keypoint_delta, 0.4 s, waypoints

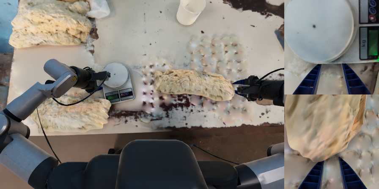R 509 879 243, -37 88 31, -1 -34 94, 32. L -218 881 263, 32 94 14, 21 7 -98, 44. Camera 906, 1 97 22, 100 -1 0

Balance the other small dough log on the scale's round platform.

R500500500500498504500501496 L519498505502500490507500501
